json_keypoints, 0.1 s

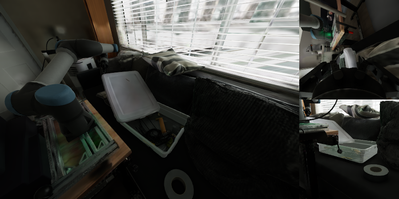R 388 496 490, -48 -73 -48, 12 49 -86, 64. Camera 40 -546 905, 53 59 -61, 72 -70 -6
{"arm": {"points": [445.2, 584.0, 548.2, 382.5, 475.6, 526.4, 392.7, 516.6, 454.0]}}

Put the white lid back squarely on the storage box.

{"arm": {"points": [442.5, 581.9, 539.7, 380.6, 473.3, 520.7, 388.7, 510.3, 450.5]}}
